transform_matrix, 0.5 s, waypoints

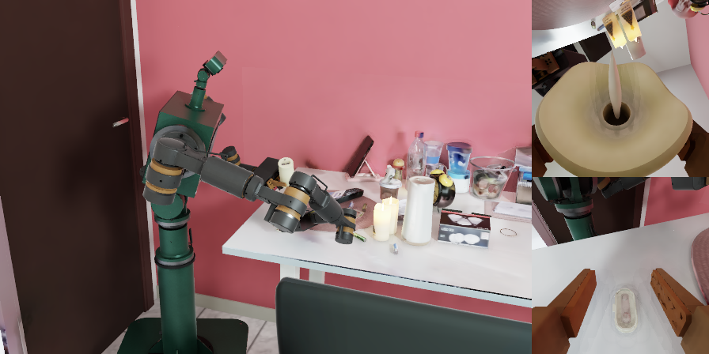R 377 -109 35, -71 60 -37, 65 76 -2, 38. L 404 96 109, 72 -68 9, 59 68 44, 52. Base. Camera 378 -1812 812, -3 94 -34, 100 3 0
right matrix: -0.269 0.648 -0.712 0.377 0.259 0.761 0.595 -0.109 0.928 -0.024 -0.372 0.035; gripper: 0.038
left matrix: 0.364 0.586 0.724 0.404 0.269 0.678 -0.684 0.096 -0.892 0.444 0.089 0.109; gripper: 0.052
base: 0.000 0.000 0.000

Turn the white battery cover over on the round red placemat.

right matrix: -0.289 0.645 -0.708 0.380 0.251 0.764 0.594 -0.111 0.924 -0.007 -0.383 0.029
left matrix: 0.363 0.591 0.721 0.403 0.270 0.674 -0.688 0.093 -0.892 0.444 0.085 0.107; gripper: 0.011
